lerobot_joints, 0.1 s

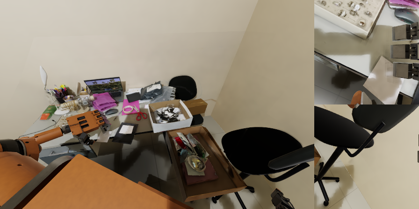R joints 95 -89 -128 -86 -109 118 121, 357 -440 71, 79 -1 -61, 31 86 39, 114, tips -129 -30 147, -226 -162 111, -204 -195 108, -176 -221 95. L joints -46 -71 -160 119 -122 -70 -91, 317 560 49, -15 35 -93, 93 38 0, 66, tips -131 54 134, -160 130 125, -135 158 128, -108 182 116. Torso joints 484. Base. Head 22 38. Camera 78 20 644, 73 30 -62, 38 -93 -1
{"right_j1.pos": 94.6, "right_j2.pos": -89.5, "right_j3.pos": -128.1, "right_j4.pos": -85.9, "right_j5.pos": -108.7, "right_j6.pos": 117.5, "right_j7.pos": 121.4, "right_grip.pos": 100, "right_thumb_x.pos": -129.0, "right_thumb_y.pos": -29.9, "right_thumb_z.pos": 147.2, "right_index_x.pos": -226.4, "right_index_y.pos": -162.3, "right_index_z.pos": 111.2, "right_middle_x.pos": -204.0, "right_middle_y.pos": -195.1, "right_middle_z.pos": 107.9, "right_ring_x.pos": -176.1, "right_ring_y.pos": -220.9, "right_ring_z.pos": 95.0, "left_j1.pos": -45.5, "left_j2.pos": -71.4, "left_j3.pos": -160.4, "left_j4.pos": 119.4, "left_j5.pos": -121.8, "left_j6.pos": -69.9, "left_j7.pos": -90.7, "left_grip.pos": 55, "left_thumb_x.pos": -130.9, "left_thumb_y.pos": 54.3, "left_thumb_z.pos": 133.6, "left_index_x.pos": -159.5, "left_index_y.pos": 129.5, "left_index_z.pos": 124.6, "left_middle_x.pos": -135.0, "left_middle_y.pos": 158.1, "left_middle_z.pos": 127.8, "left_ring_x.pos": -108.4, "left_ring_y.pos": 181.7, "left_ring_z.pos": 116.3, "t1.pos": 484.3, "forward.pos": 0.0, "left.pos": 0.0, "turn_left.pos": 0.0, "pan.pos": 22.0, "tilt.pos": 37.9}

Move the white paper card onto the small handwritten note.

{"right_j1.pos": 94.6, "right_j2.pos": -89.5, "right_j3.pos": -128.1, "right_j4.pos": -85.9, "right_j5.pos": -108.7, "right_j6.pos": 117.5, "right_j7.pos": 121.4, "right_grip.pos": 100, "right_thumb_x.pos": -128.9, "right_thumb_y.pos": -29.9, "right_thumb_z.pos": 147.2, "right_index_x.pos": -226.4, "right_index_y.pos": -162.3, "right_index_z.pos": 111.2, "right_middle_x.pos": -203.8, "right_middle_y.pos": -194.9, "right_middle_z.pos": 108.0, "right_ring_x.pos": -175.9, "right_ring_y.pos": -220.8, "right_ring_z.pos": 95.2, "left_j1.pos": -45.7, "left_j2.pos": -81.0, "left_j3.pos": -160.6, "left_j4.pos": 123.6, "left_j5.pos": -121.5, "left_j6.pos": -70.9, "left_j7.pos": -78.3, "left_grip.pos": 54, "left_thumb_x.pos": -130.9, "left_thumb_y.pos": 54.2, "left_thumb_z.pos": 133.6, "left_index_x.pos": -159.5, "left_index_y.pos": 129.5, "left_index_z.pos": 124.6, "left_middle_x.pos": -134.4, "left_middle_y.pos": 157.5, "left_middle_z.pos": 128.1, "left_ring_x.pos": -108.8, "left_ring_y.pos": 182.1, "left_ring_z.pos": 116.2, "t1.pos": 484.3, "forward.pos": 0.0, "left.pos": 0.0, "turn_left.pos": 0.0, "pan.pos": 22.0, "tilt.pos": 37.8}
